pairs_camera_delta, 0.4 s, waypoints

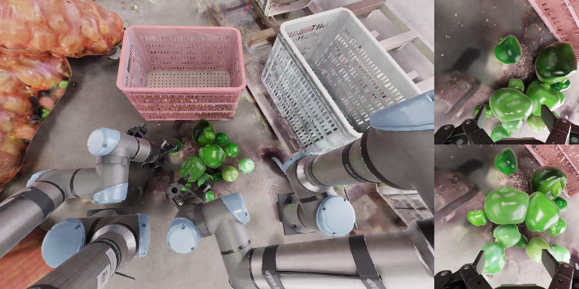R -68 176 709, 3 -11 99, 70 -71 -10, 87. L -197 52 742, 33 20 92, 72 -68 -11, 88. Camera 905, 6 -31 -95

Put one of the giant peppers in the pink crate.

R: position x=-4 y=+5 z=+7 rotation rx=+0.1 ry=+0.4 rz=+1.1 | L: position x=-2 y=+3 z=+7 rotation rx=+0.5 ry=+0.4 rz=+0.6
